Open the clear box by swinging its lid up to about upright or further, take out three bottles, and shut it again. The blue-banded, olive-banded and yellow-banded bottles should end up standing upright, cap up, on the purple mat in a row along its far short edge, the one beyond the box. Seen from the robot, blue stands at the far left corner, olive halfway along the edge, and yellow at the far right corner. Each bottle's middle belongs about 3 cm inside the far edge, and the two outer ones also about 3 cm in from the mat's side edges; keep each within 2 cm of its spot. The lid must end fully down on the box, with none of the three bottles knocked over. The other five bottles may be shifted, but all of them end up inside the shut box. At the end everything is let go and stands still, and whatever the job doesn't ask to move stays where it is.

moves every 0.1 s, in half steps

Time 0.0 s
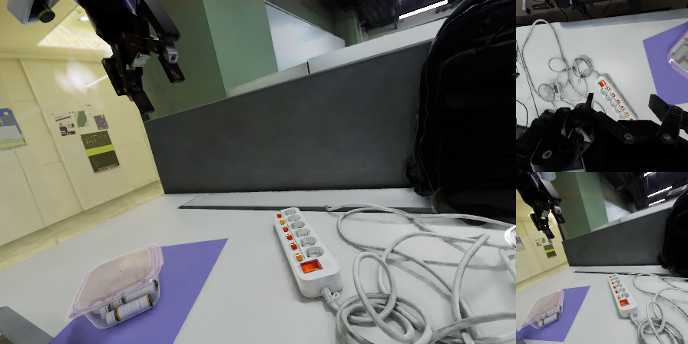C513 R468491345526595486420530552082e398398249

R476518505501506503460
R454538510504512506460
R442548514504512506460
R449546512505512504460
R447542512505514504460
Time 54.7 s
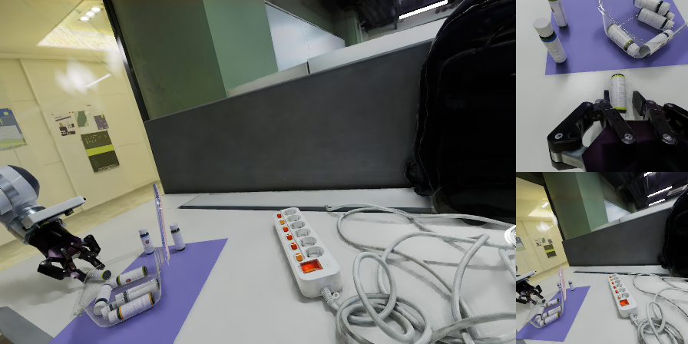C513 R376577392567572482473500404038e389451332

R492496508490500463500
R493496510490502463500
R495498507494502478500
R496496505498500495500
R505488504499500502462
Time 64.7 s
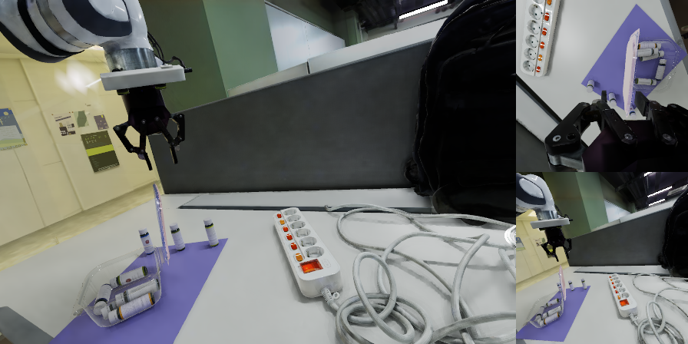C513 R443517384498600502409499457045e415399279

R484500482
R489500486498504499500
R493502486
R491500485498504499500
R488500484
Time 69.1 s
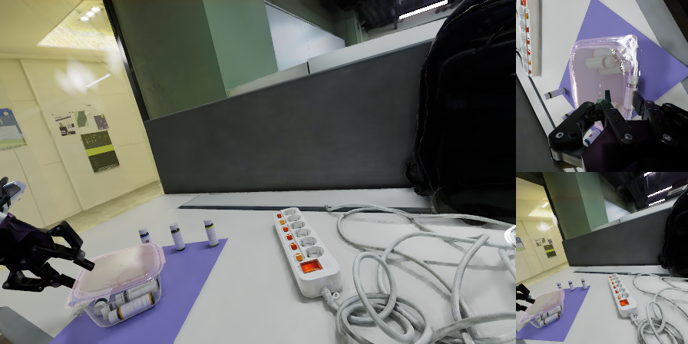C513 R399559360552582524425557466034e360416274

R496504500
R491502496
R488502493
R492500494
R496498498
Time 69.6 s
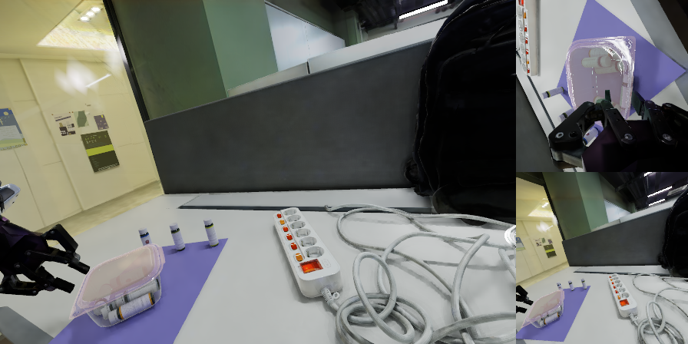C513 R397560359552582524426558466034e359416273

hold
hold
hold
hold
hold
hold
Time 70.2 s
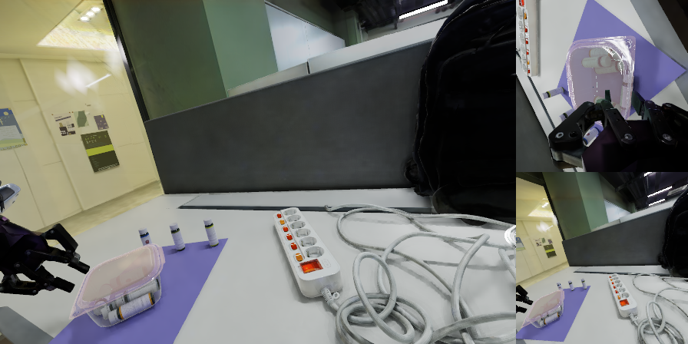C513 R397559359553582524426558466034e361415272

R488476493
R475452487
R465426480500500500540
R470416483500500500540
R476408485501500498540
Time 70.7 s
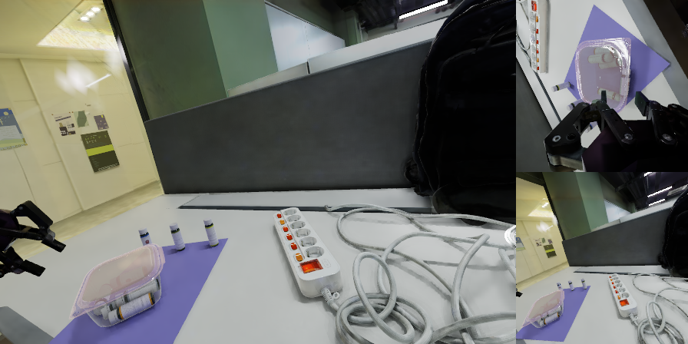C513 R390544356552582524425557467050e371407262

R479406484501500498536
R486442492501500498528
R495480496500500500519
R505504502500500500510
R503502503
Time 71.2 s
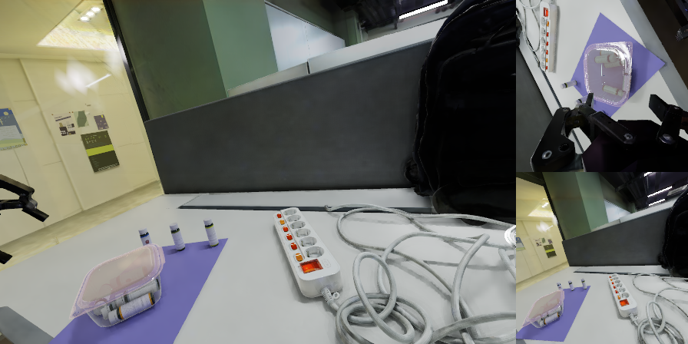C513 R388534354553582523426558466082e378404253

hold
hold
hold
hold
hold
hold
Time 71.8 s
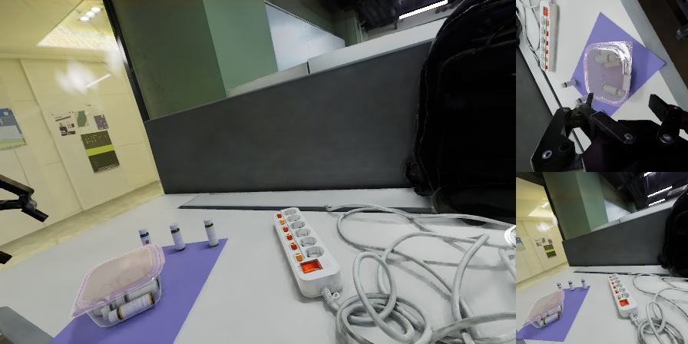C513 R388534355553582523426558466082e378404253

hold
hold
hold
hold
hold
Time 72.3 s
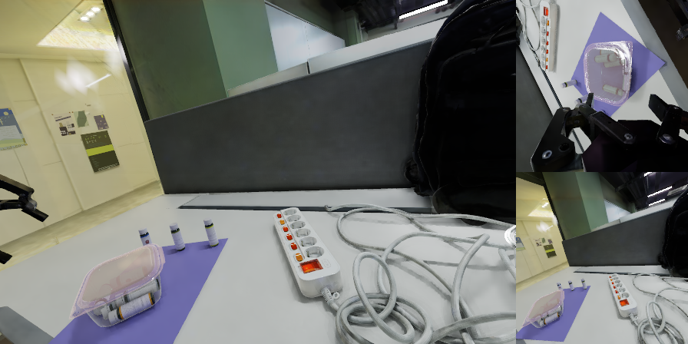C513 R388534355553581524426558466082e377404253

hold
hold
hold
hold
hold
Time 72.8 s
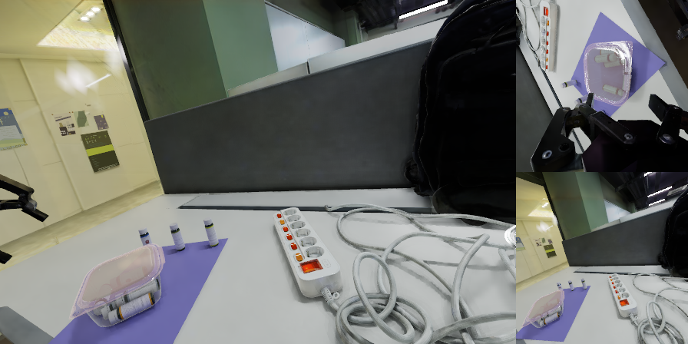C513 R388534355553581524426558466082e377404253

done
